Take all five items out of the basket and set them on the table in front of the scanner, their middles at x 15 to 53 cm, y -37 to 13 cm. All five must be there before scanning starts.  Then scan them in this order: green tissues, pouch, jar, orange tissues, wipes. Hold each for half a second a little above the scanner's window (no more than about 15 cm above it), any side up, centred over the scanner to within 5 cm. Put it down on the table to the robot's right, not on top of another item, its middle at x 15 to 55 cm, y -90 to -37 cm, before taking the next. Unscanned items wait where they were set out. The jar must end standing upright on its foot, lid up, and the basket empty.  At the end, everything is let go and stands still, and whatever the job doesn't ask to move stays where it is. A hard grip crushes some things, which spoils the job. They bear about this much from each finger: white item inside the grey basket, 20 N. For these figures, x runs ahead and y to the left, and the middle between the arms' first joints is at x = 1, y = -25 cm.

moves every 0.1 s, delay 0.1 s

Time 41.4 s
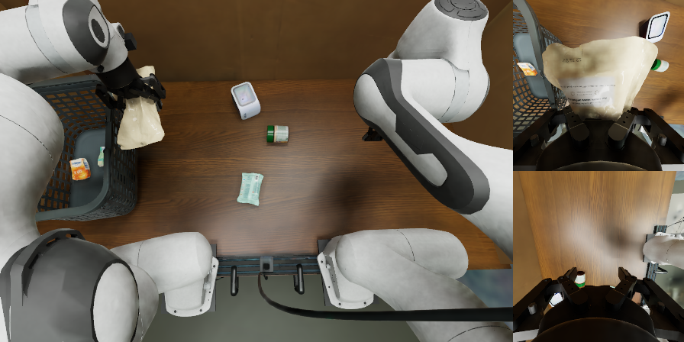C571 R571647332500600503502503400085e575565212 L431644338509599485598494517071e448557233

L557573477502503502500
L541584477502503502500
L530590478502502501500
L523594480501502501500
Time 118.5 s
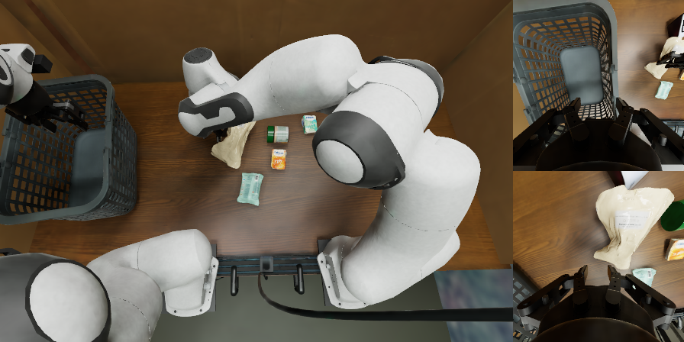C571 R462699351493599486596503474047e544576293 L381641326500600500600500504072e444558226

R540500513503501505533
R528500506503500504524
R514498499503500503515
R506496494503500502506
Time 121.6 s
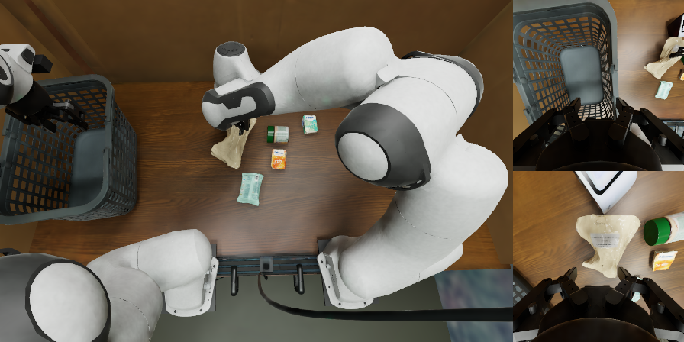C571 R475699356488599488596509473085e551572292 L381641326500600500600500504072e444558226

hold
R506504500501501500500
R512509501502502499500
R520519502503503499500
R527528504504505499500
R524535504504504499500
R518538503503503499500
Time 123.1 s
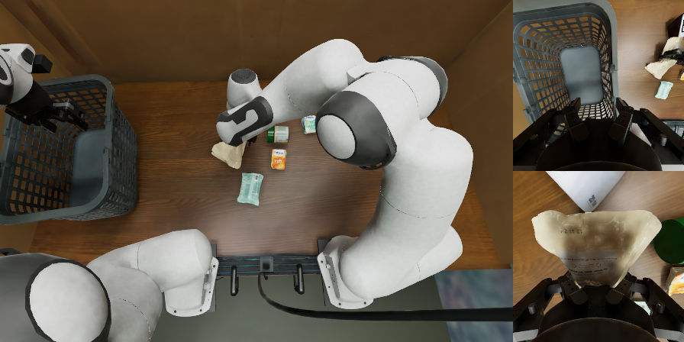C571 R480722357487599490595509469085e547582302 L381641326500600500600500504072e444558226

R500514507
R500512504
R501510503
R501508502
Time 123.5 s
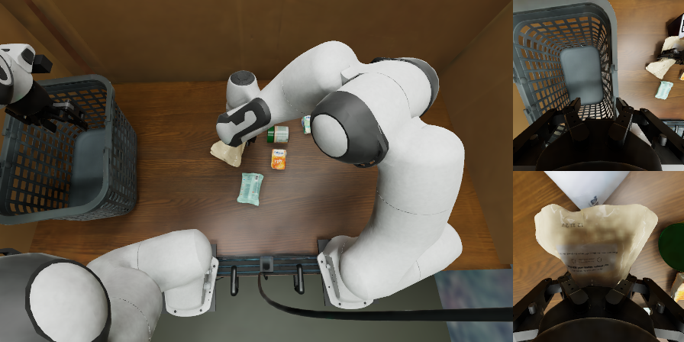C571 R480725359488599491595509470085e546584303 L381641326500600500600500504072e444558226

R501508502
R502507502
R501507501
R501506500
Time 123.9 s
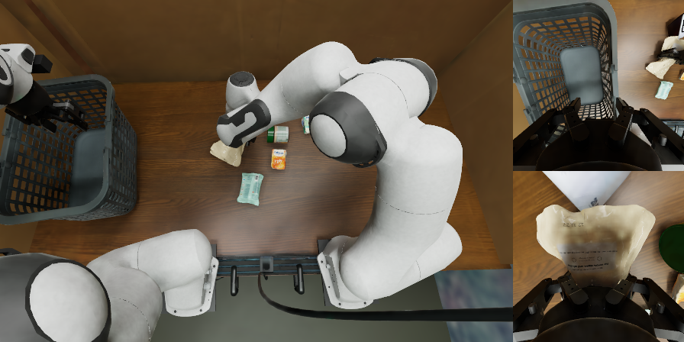C571 R480725359488599492595509469085e546584303 L381641326500600500600500504072e444558226

R501505499
R501505499
R501505499
R497505500
R493505501500500501500
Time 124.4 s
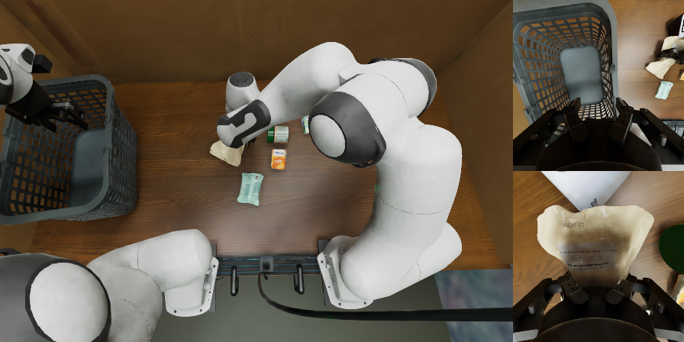C571 R480725359488599493595509469085e546584303 L381641326500600500600500504072e444558226

R494505501
R495504501
R497504500
R497503499
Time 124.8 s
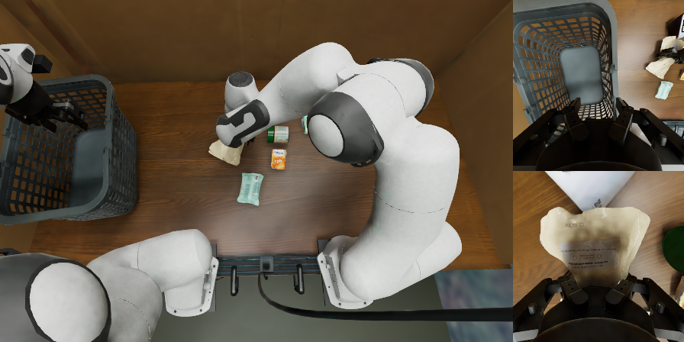C571 R479726360488599493595509469085e545585304 L381641326500600500600500504072e444558226

R498503498
R498503498
R498502498
R498502498
R498502498
R498502498
R498502498500500500487
R498502498500500500487
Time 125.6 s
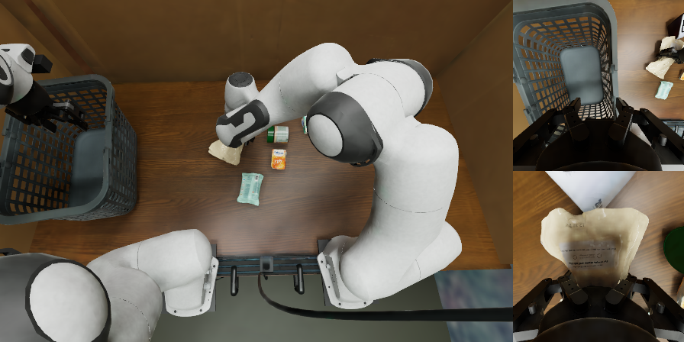C571 R479726360488599493595509469083e545585304 L381641326500600500600500504072e444558226

R499502498500500500489
R501503497
R502502498
R502502498
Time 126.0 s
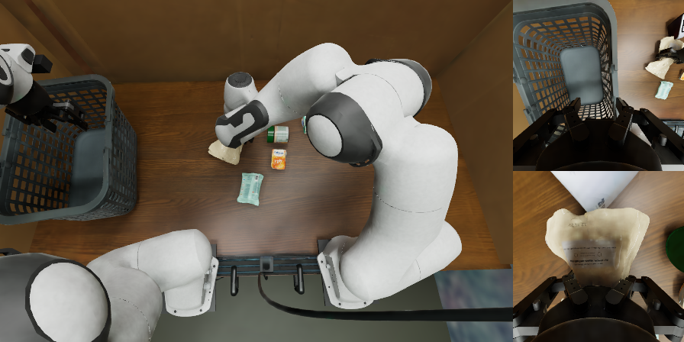C571 R478726360487599493595510469071e545585304 L381641326500600500600500504072e444558226

R502502498
R502502498
R502502498
R502502498
R499497491
R497491484
R492476472
R489461461
R495440471501498498500
R505422486502498497500
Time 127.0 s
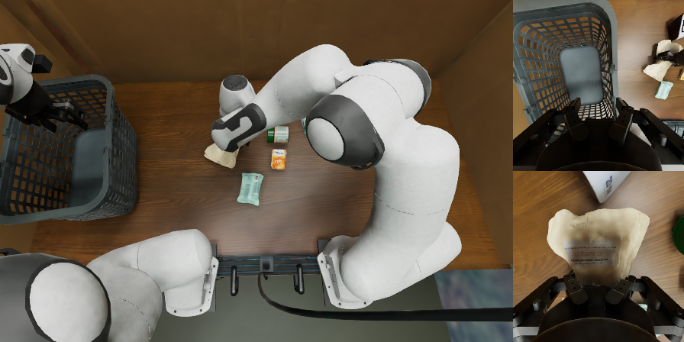C571 R473723355487599493595510469071e545583301 L381641326500600500600500504072e444558226

R521413517503497496500
R533412540504496494500
R543429561505494493500
R547447576506491492500
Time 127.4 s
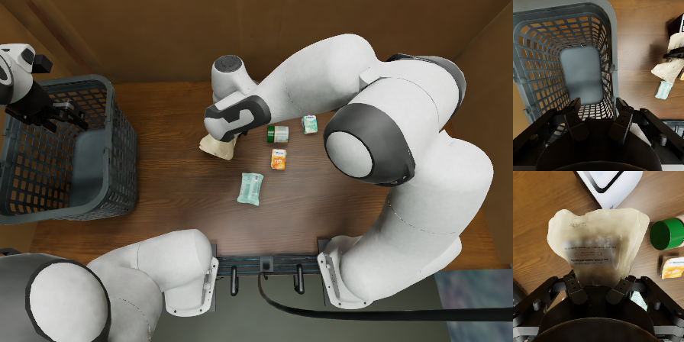C571 R475703360490599496596509472071e548575294 L381641326500600500600500504072e444558226

R546468581505490492500
R543481582504490493500
R533490572503491494500
R526493564502492495500
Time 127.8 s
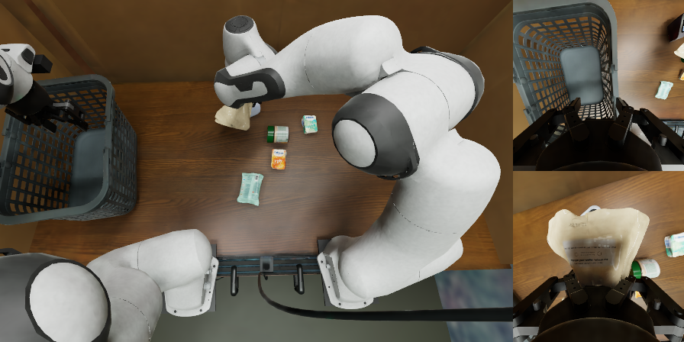C571 R488693383497600503598504480071e552575296 L381641326500600500600500504072e444558226

R517494546501494496500
R511492533500495497500
R506490519499496498500
R505487510499497498500
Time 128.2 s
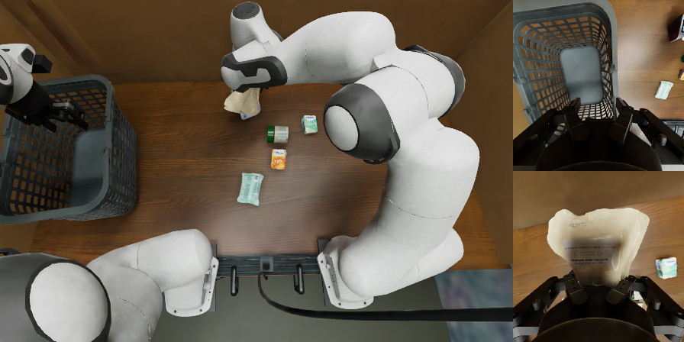C571 R493695397499600506599502484071e552581303 L381641326500600500600500504072e444558226

R505486505499497498500
R505486502499498498500
R505486501
R505487501
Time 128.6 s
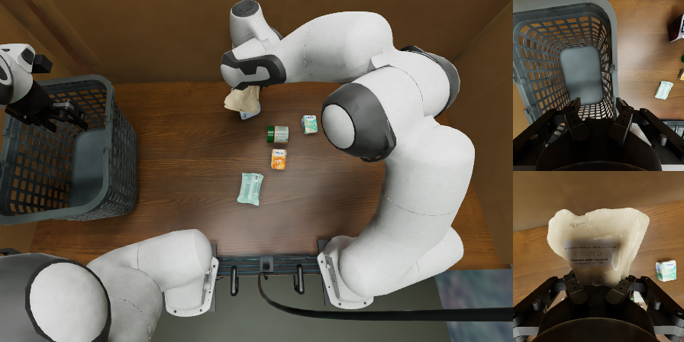C571 R493695399500600506599501485071e551582304 L381641326500600500600500504072e444558226

R505488501
R504490500
R504493498
R503496497
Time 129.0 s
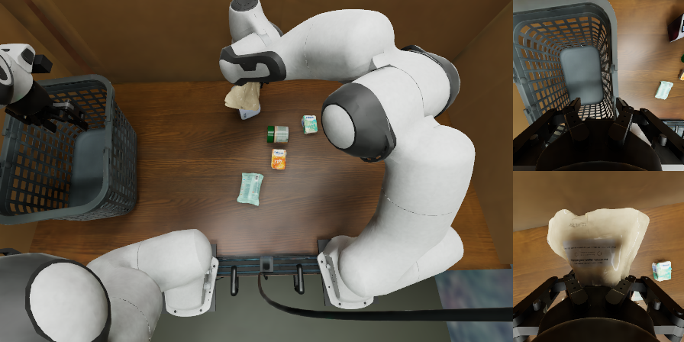C571 R494693400501600505599500486071e551582304 L381641326500600500600500504072e444558226

R502498497
R502499497
R501500497
R501501497
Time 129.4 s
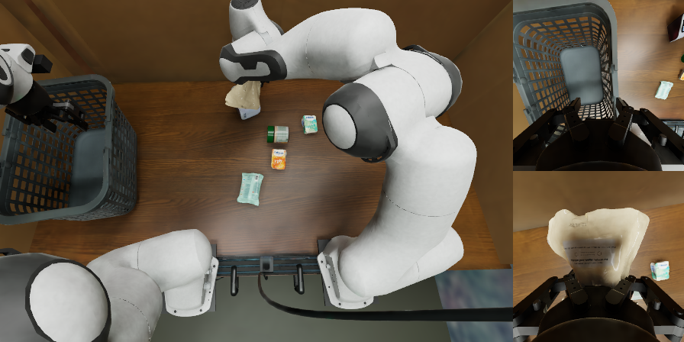C571 R494692400501600505599500486071e552582304 L381641326500600500600500504072e444558226

R501501497
R501501497
hold
hold
hold
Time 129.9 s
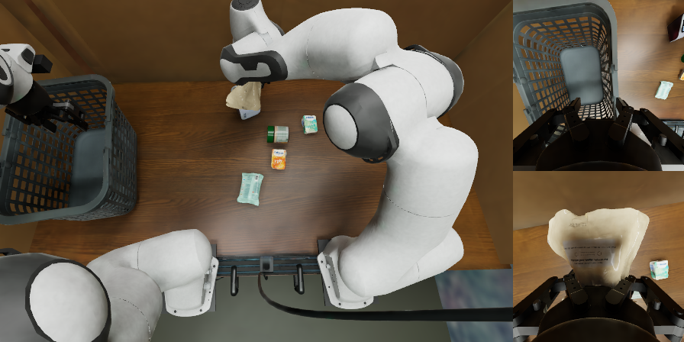C571 R495692399502600505599499486071e552581303 L381641326500600500600500504072e444558226

R498500501
R498500501
R498500501
R498500501
R498500502
R499500502
R499501502
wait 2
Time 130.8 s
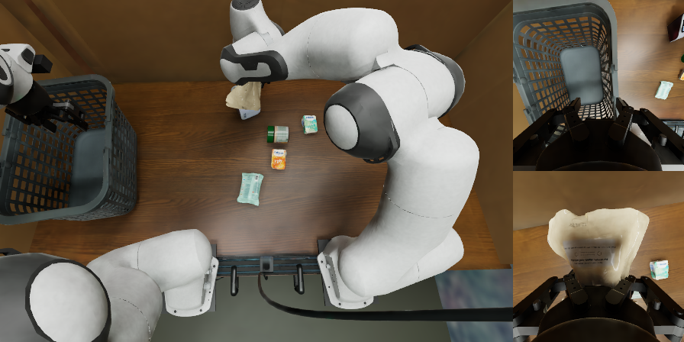C571 R495692399501600505599499486071e552581303 L381641326500600500600500504072e444558226

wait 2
R507501496
R514502492499499500500
R535502481
R553500471498497500500
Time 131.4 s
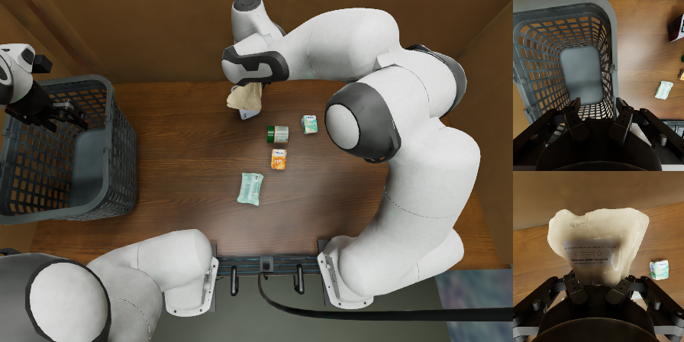C571 R496693398501600505599500487071e553580302 L381641326500600500600500504072e444558226

R571498461497497500500
R580496453496497500500
R584495448496497500500
R583495446496496500500
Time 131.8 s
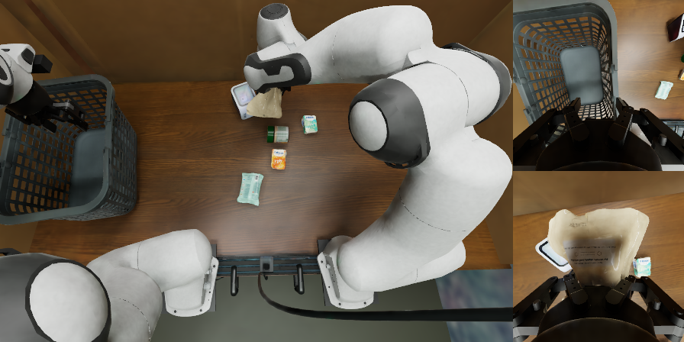C571 R516694390502600502599498489071e560573297 L381641326500600500600500504072e444558226

R581496445497496500500
R580496445497496500500
R580496447497497500500
R581496448498497500500
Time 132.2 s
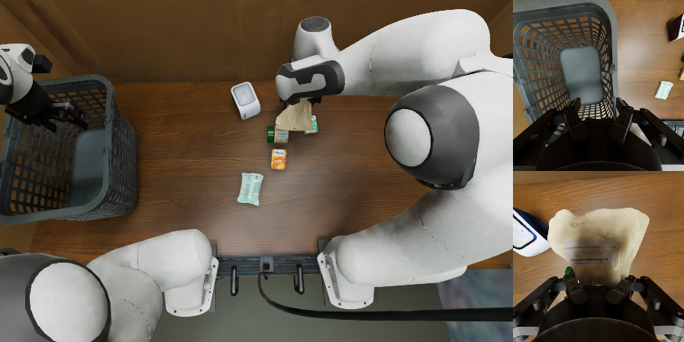C571 R541695376503600497600496494071e568565285 L381641326500600500600500504072e444558226

R581496450498497501500
R580496451498497501500
R579496452498497501500
R578496453498497501500
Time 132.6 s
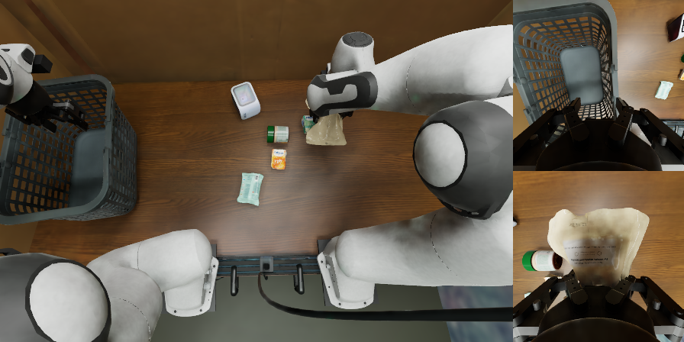C571 R567696362505600494600495497071e573560274 L381641326500600500600500504072e444558226

R577501454498497501500
R576505455498496501500
R574518458498496500500
R572529460498496499500
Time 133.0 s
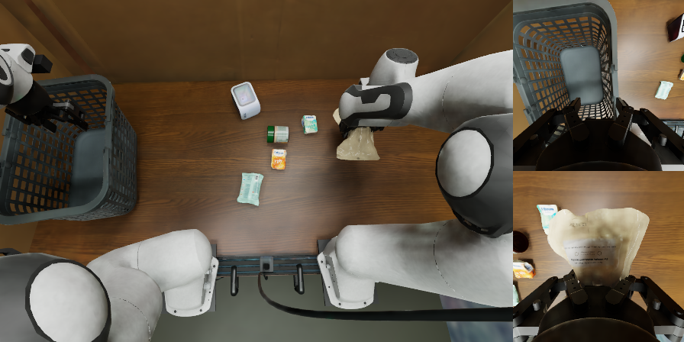C571 R591697349504599490600496500071e577558267 L381641326500600500600500504072e444558226

R562542466498496499500
R554552471498497499500
R540554481498497500500
R531552488498498500500
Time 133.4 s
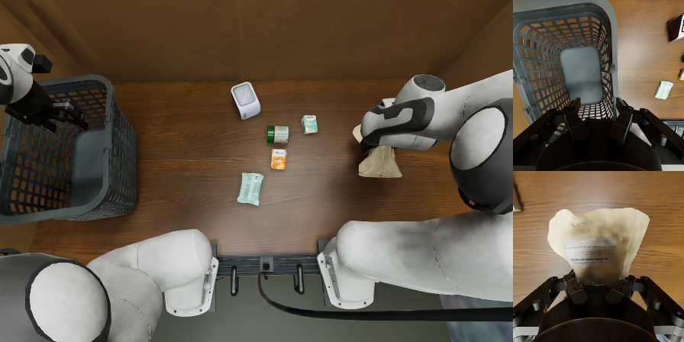C571 R609708337505599490600495502071e582559270 L381641326500600500600500504072e444558226

R520544496498498500500
R514537501
R511529504
R510524507
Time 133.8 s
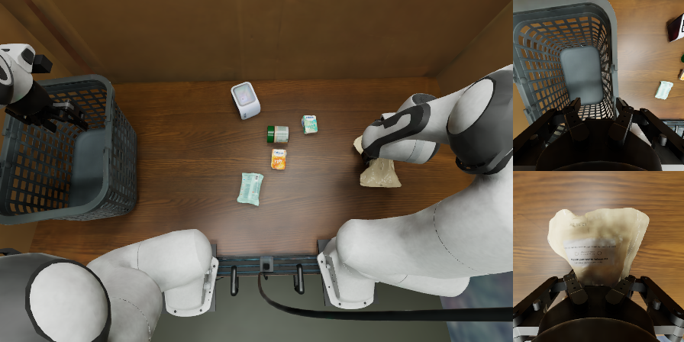C571 R613720333504599489600496503071e587563280 L381641326500600500600500504072e444558226

R511516507
R511511507
R511507506
R510504506
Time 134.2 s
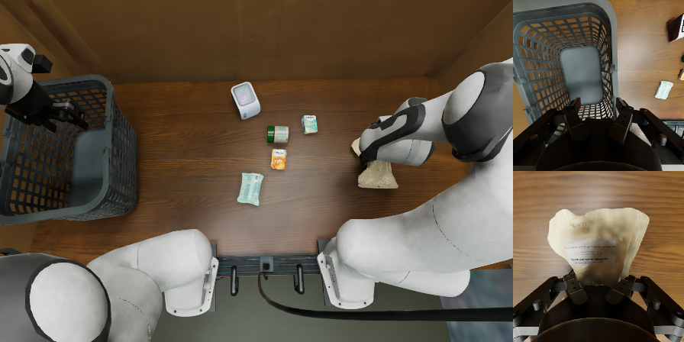C571 R613724334504599488600496504071e588566285 L381641326500600500600500504072e444558226

R510504505
R510504505
R509504504
R505504503
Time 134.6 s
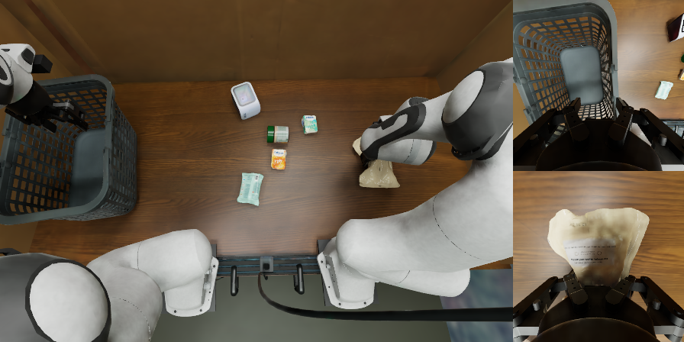C571 R615724334505599489600496504071e588566285 L381641326500600500600500504072e444558226

R502503502
hold
R498499500
R498498500
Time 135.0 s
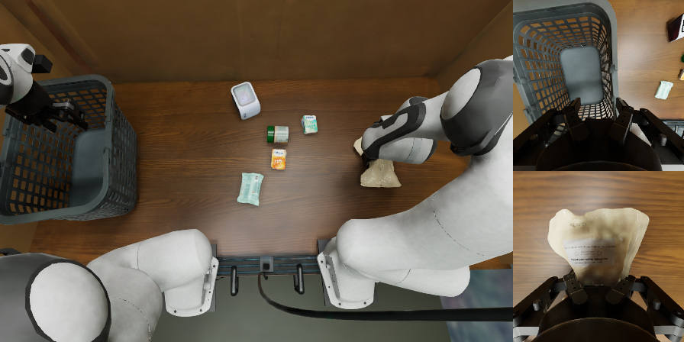C571 R616725335505599488600495504071e589567287 L381641326500600500600500504072e444558226

R498498500
R498499499
R499499499
R499499499
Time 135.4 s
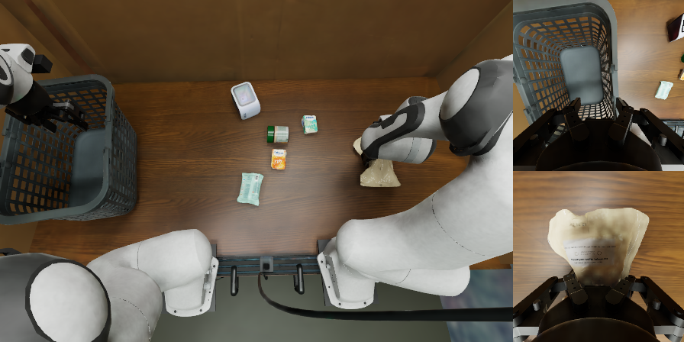C571 R616725335505599488600495505071e589567287 L381641326500600500600500504072e444558226

R500499499
R500499499
R500499499
R499499499
R499499499
R499499499
R499499499
R499499499
R499499499
R499499499
R499499499
R499499499500500500514
R499499499500500500514
R499499499500500500511
hold
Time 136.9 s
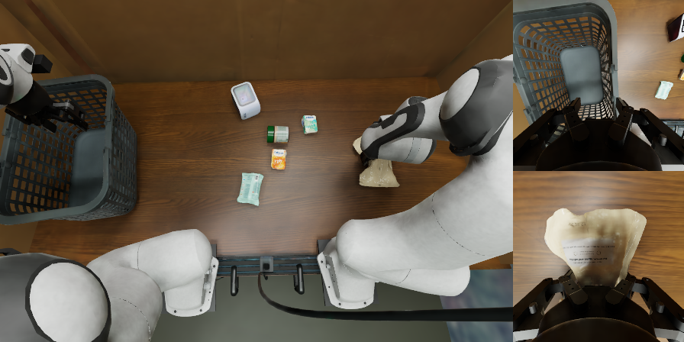C571 R616725335505599488600495504084e589567287 L381641326500600500600500504072e444558226

hold
hold
hold
hold
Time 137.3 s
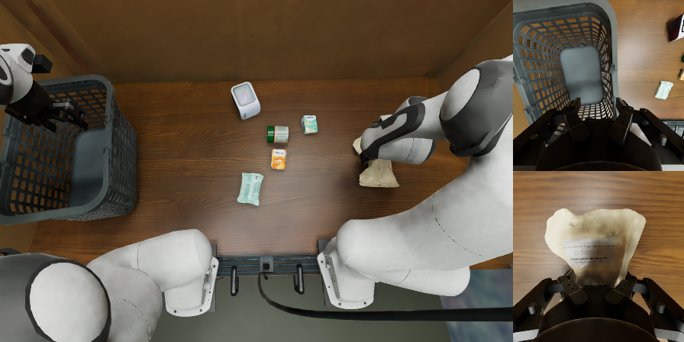C571 R616725335505599488600495504085e588566286 L381641326500600500600500504072e444558226

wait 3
R500491501
R499482502
R496458505
R492437507
R476434512503507497500
R462438515507514494500
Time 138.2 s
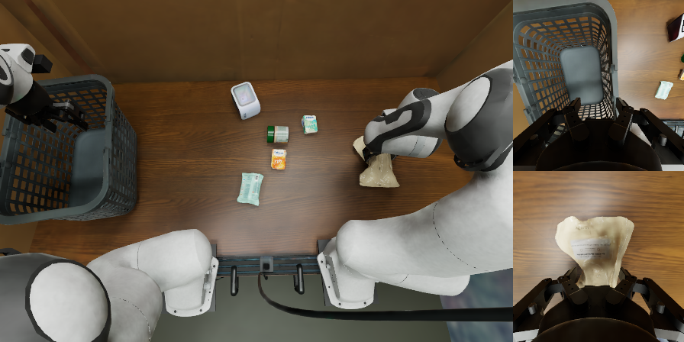C571 R615715337506599488600494504085e585563279 L381641326500600500600500504072e444558226

R439457515511522491500
R425474513513527489500
R418487512514531487500
R417494515517534486500
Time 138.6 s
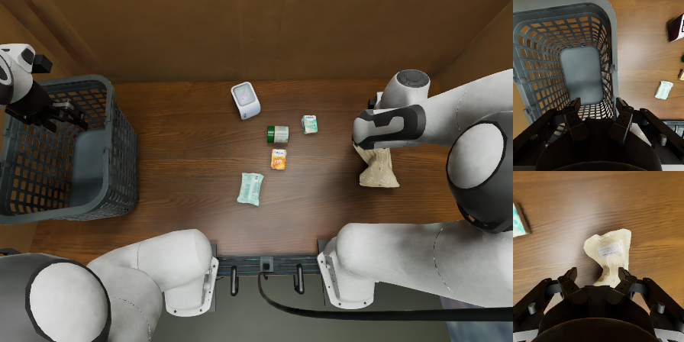C571 R599702343514599496597486481085e578558265 L381641326500600500600500504072e444558226

R416497520519537485500
R413499524520539484500
R407500526521541483500e479507530
R402500530521543482500e477512544
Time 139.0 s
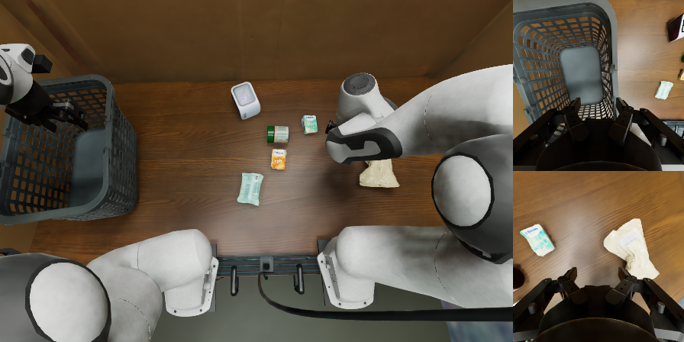C571 R578700345526596504585479452085e573557263 L381641326500600500600500504072e444558226

R395502534522545481500e474518560
R390504537522546481500e469526574
R386510539523547481500e463536588
R385515539522547482500e454548596
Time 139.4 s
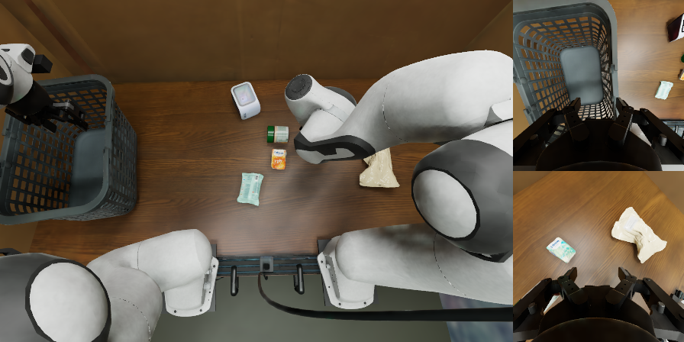C571 R556697350543590508559478422085e566560270 L381641326500600500600500504072e444558226

R389523538521545483500e446560600
R396531536518542484500e439572596
R416537533513535487500
R435539530509529489500
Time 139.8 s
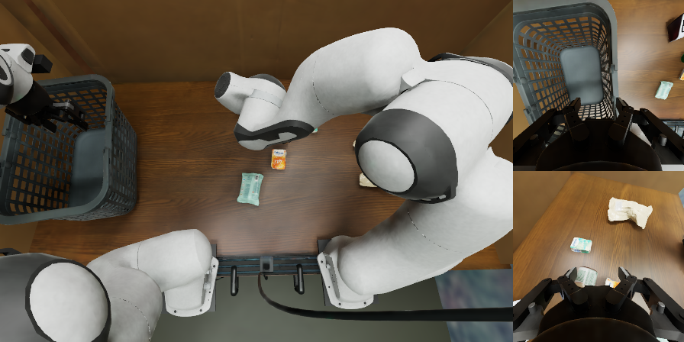C571 R529696356559580507523491403085e556568286 L381641326500600500600500504072e444558226

R457534525505522492500
R470527520502517494500
R482519513500511497500
R488513508498507499500
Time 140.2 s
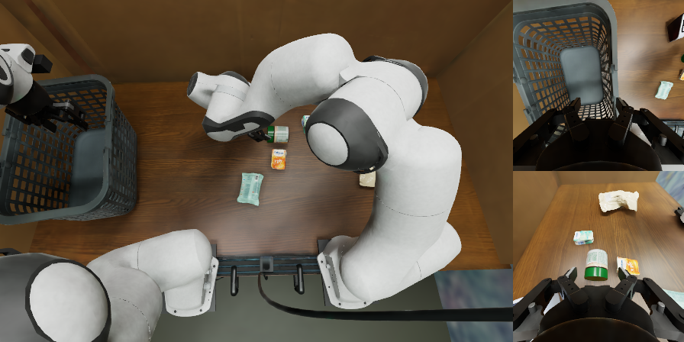C571 R513704363568573501499502400085e543583301 L381641326500600500600500504072e444558226

R492509504497505500500
R494507501497503500500
R495508500497503500500
R495508499497503501500
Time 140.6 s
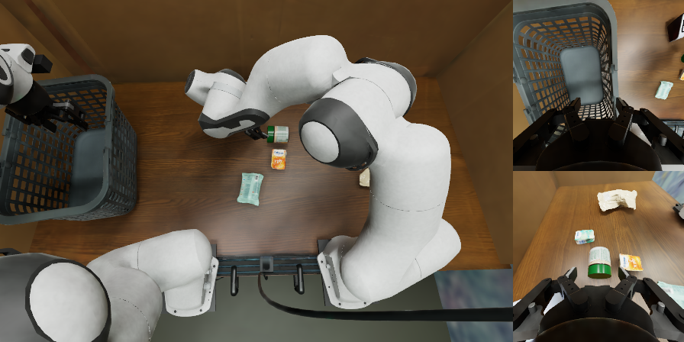C571 R511705364568573499496503400085e541587303 L381641326500600500600500504072e444558226

R495509499497502501500
R497507500
R498504500
hold
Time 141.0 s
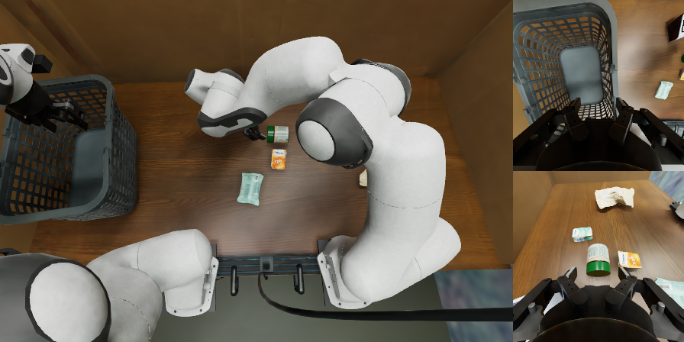C571 R510707364568573496494501400085e540588304 L381641326500600500600500504072e444558226

hold
R500497500
R501497500
R501498500
